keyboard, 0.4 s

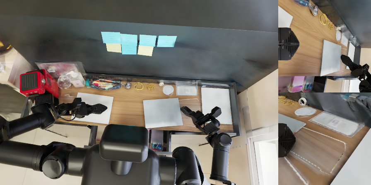R 306 1201 326, -42 68 60, 38 73 -56, 0. L -191 1124 305, 84 50 20, 24 0 -97, 0. Camera 1214, 1 94 34, 100 -2 0

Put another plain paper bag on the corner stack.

R> a13 w2 i1 q2
